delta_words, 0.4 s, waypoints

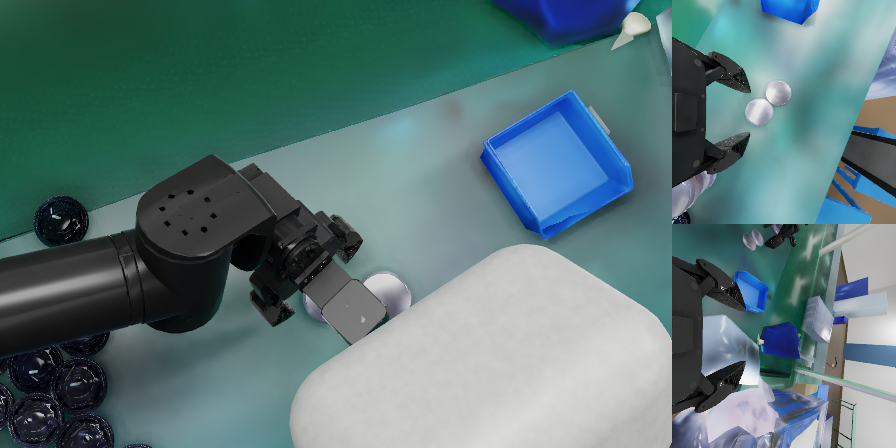R 443 875 269, -51 60 62, 77 -1 64, 92. L -21 1058 104, 17 97 -15, -72 2 -69, 75. Camera 1091, 0 99 16, 100 0 0

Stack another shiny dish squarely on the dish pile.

L right 9 down 3 near 7 tipnear 2 ccw 2 open 1
